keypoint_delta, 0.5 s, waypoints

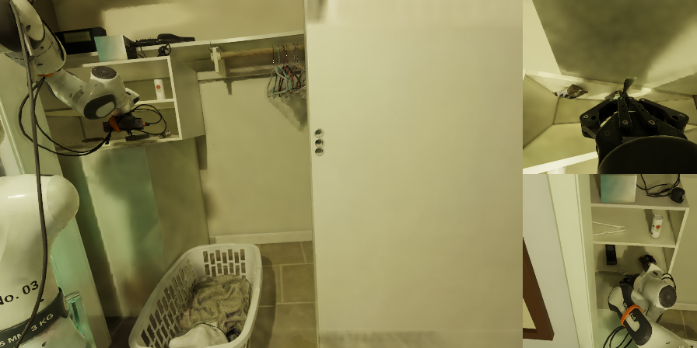R -605 -1 1056, -32 57 75, -92 0 -39, 5. Camera 867, -2 23 97, 100 9 0

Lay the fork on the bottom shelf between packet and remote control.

R503504572531495510538495521
